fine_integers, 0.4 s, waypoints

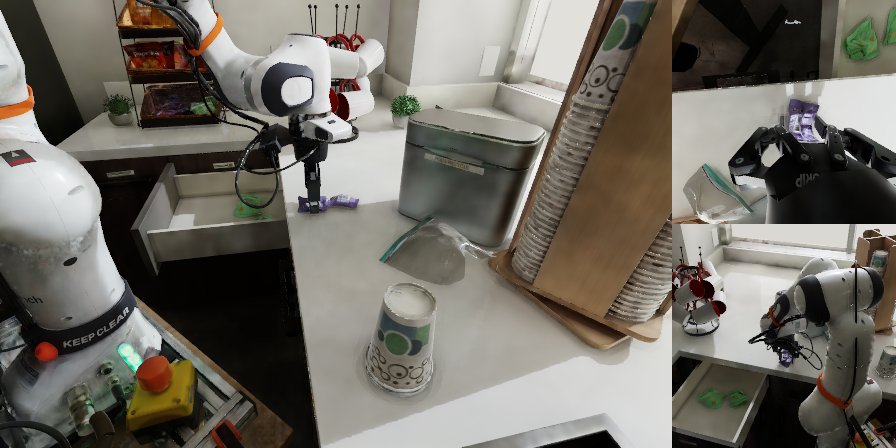R 458 -66 13, -2 -2 -100, 75 66 -3, 58. Camera -64 -502 407, 68 48 -55, 58 -81 0
45773,-6597,1335,-12887,-28578,433,5759

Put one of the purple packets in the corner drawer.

45756,-6143,1100,-12975,-28760,125,5766
